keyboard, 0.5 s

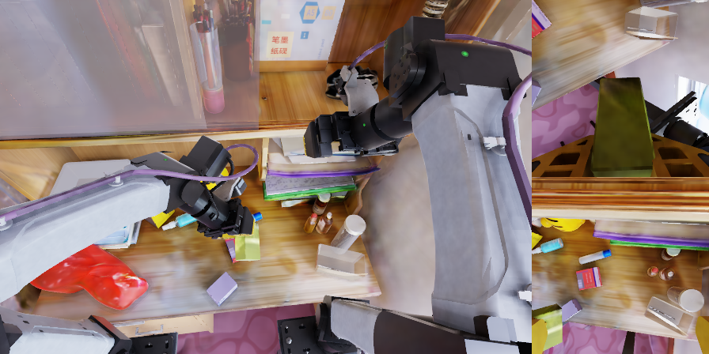R 152 333 332, -21 86 46, 97 12 22, 91. L -21 516 241, 56 83 -2, 82 -56 -8, 24. Camera 807, 5 79 61, 100 -6 0

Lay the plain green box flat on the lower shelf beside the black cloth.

R> a78 f16 s57 i7 q21 j16 x6 L> a19 r91 w22 i6 q21 l20 x5
